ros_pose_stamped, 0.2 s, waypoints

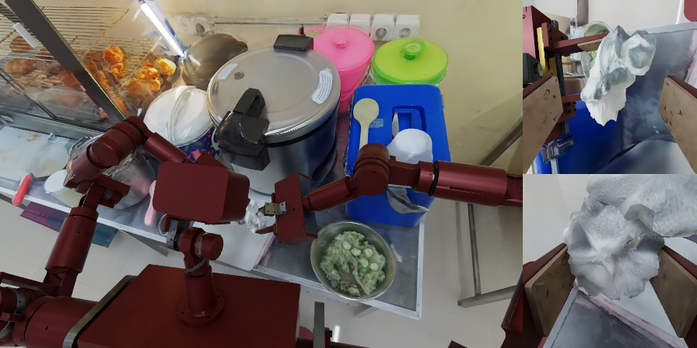R 462 -33 227, -10 78 -61, 98 17 6, 44. L 483 22 271, -28 -74 -62, 6 63 -78, 55. Base. Head -10 66. Camera 228 -159 841, 50 20 -84, 15 -98 -15
right_pose: {position: {x: 0.4620, y: -0.0332, z: 0.2274}, orientation: {x: -0.567, y: -0.696, z: -0.303, w: 0.321}}
right_gripper: {position: 0.0437}
left_pose: {position: {x: 0.4831, y: 0.0220, z: 0.2713}, orientation: {x: -0.085, y: -0.895, z: 0.423, w: 0.115}}
left_gripper: {position: 0.0551}
base: {forward: 0.0000, left: 0.0000, turn_left: 0.000}
head: {pan: -0.174, tilt: 1.149}

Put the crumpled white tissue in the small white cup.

right_pose: {position: {x: 0.4673, y: -0.0186, z: 0.2378}, orientation: {x: -0.567, y: -0.696, z: -0.303, w: 0.321}}
right_gripper: {position: 0.0410}
left_gripper: {position: 0.0553}
head: {pan: -0.173, tilt: 1.150}
